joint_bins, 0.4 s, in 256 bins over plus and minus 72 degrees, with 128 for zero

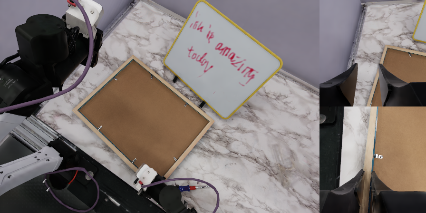R joints 69 97 24 52 -16 -7, 104 74 37, 7 93 -35, 100 -8 -1, 14. L joints -3 59 69 -33 -18 7, 320 347 317, 89 27 -37, 18 -95 -24, 35. Camera 129 15 771, 28 17 -95, 55 -83 1

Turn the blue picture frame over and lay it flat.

128 128 128 129 128 128 0 129 129 128 124 128 128 100
